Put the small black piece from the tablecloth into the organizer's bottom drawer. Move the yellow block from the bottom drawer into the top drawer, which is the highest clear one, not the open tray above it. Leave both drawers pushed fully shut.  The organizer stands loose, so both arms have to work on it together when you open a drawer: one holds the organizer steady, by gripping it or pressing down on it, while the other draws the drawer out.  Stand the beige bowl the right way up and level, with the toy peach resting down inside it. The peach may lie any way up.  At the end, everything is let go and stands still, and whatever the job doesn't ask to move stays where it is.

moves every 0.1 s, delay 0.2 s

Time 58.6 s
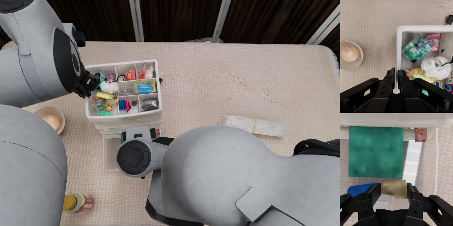C568 R481704290497598518599501512044e531551241 L442655326500600500599500511005e467549217

R504504497499500499460
R504504497499500499460
R504504497
R504504497
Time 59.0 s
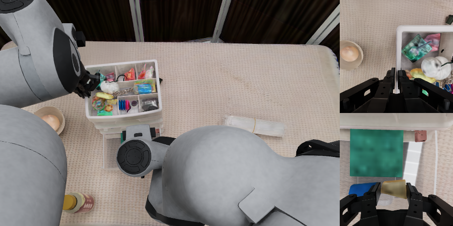C568 R481703290497598518599501512042e531551240 L442655326500600500599500512005e467549217

R504504497
R504504497
R504490497
R504477496
R506460495
R508444495
R523443497
R537449499
R563464502
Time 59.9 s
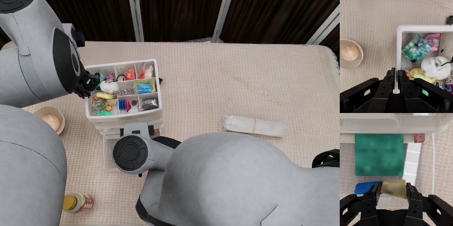C568 R481697290498599517599500511042e536548236 L442655326500600500599500513005e467549217

R582477505
R589486514
R586489522
R568492535
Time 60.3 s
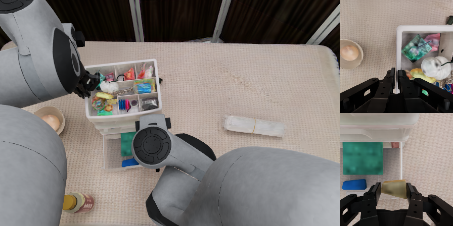C568 R496690293499599517599499512042e547544229 L442655326500600500599500513005e467549217

R551495546501498502490
R532507542501498502490
R518520537
R507534525
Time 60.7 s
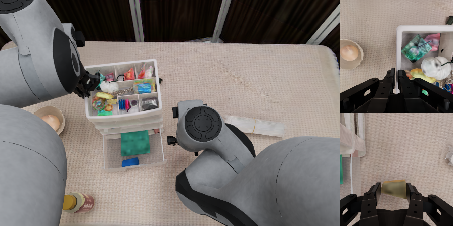C568 R518689303499599516599499511042e553543229 L442655326500600500599500513005e467549217

R502544516
R499540510
R497532508e480518538
R497522509e489514529
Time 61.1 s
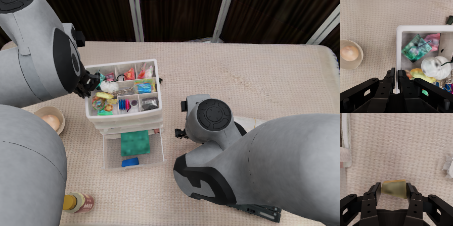C568 R522696308498599517599500511042e547546237 L442655326500600500599500513005e467549217

R498515510
R498506510
R498504508
R498504507
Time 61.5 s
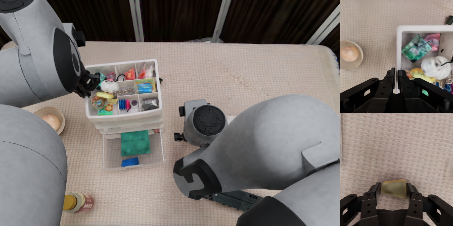C568 R522705308499599516599499513043e541550247 L442655326500600500599500512005e467549217

R498504507
R498504507
R498504507
R498504506
R498504506
R498504506501501501521
R498504506501501501521
R498504506501501501521
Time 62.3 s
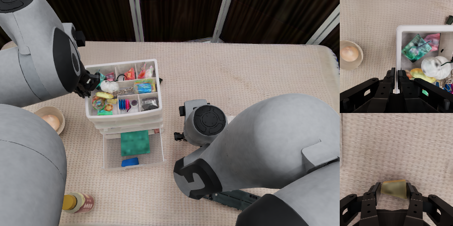C568 R522705309498599517599499513043e541551247 L442655326500600500599500512005e467548218

R498503506501500501514
R498499506
R498497505
R499495503
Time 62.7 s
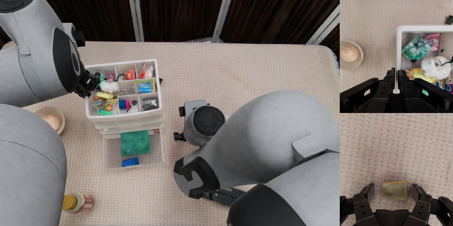C568 R521707309498599517599499512064e541552249 L442655326500600500599500512005e467548218

R499496501
R500496499
R500497498
R500497498
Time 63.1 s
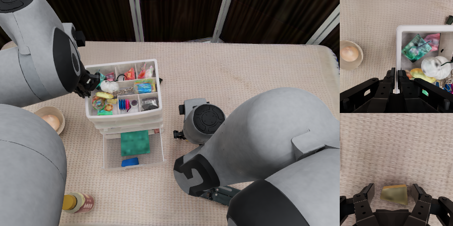C568 R521707311498598517599500512064e541552249 L442655326500600500599500512005e467548218

R500497498
R501482498
R501467498
R502454503498502499500
R504445507496505499500
R505454524492510499500
R504467540488515500500
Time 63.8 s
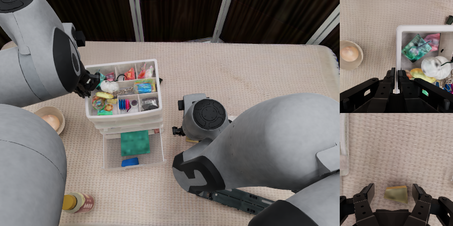C568 R520700313498598518599500512064e544549245 L442655326500600500599500512005e467548218

R500484558485517500500
R495499571483517501500
R489509582482515501500
R483517588481513501500
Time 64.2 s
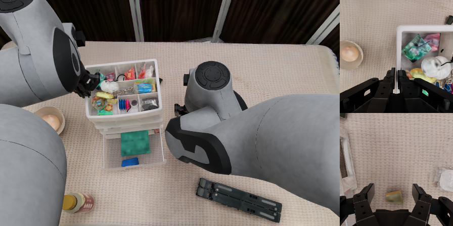C568 R522687324499599510600501496064e548547240 L442655326500600500599500512005e467548218

R478521586482510502500
R473522582483508503500
R468521569485506503500
R464519559486505503500
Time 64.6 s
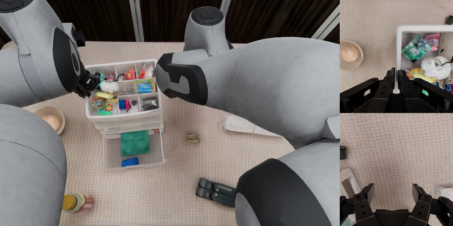C568 R521685344499600498598500482064e543553253 L442655326500600500599500512005e467548218

R460516547488504503500
R456514539489503504500e488554544
R444514526489502504500e486552538
R433514516488502505500
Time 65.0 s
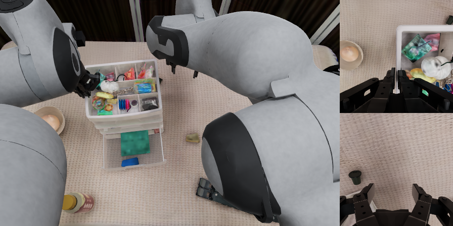C568 R513688363498599486597499475064e538568270 L442655326500600500599500512005e467548218

R438514508490501504500
R445513504491500503500
R462512502493500503500
R476509501495500502500
